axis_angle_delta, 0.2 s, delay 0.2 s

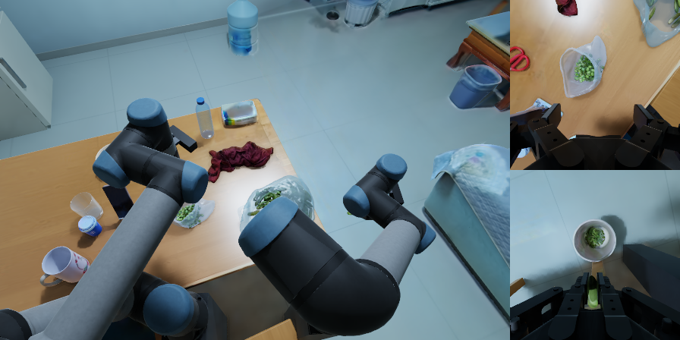R 291 -381 105, 0 0 -100, -100 5 0, 11. L 328 226 299, -2 2 -100, -68 -73 0, 85. Camera -116 11 1027, 55 -3 -84, -6 -100 0

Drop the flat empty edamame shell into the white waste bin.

right position: 0.0 -0.3 -0.1; rotation: -0.49 -0.22 -0.84 0.2
left position: 0.0 0.0 0.0
